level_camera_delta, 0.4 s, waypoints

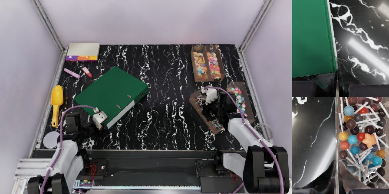R 274 891 437, -33 70 63, 88 0 47, 2. L -214 922 359, 64 57 51, 63 -2 -77, 3. Camera 949, -1 86 51, 100 2 0

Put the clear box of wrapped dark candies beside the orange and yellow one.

R499478499500500501498 L500500500500500500497
